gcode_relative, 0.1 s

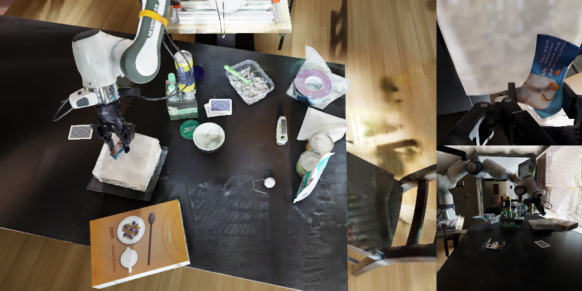R 791 -351 159, 50 5 -86, 18 97 16, 50. Camera 1186 -33 950, -46 0 -89, -1 100 0

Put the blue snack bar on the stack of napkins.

G91 G1 X-0.1 Y0.1 Z-6.5 A0.0 B0.0 C0.0 S9.2
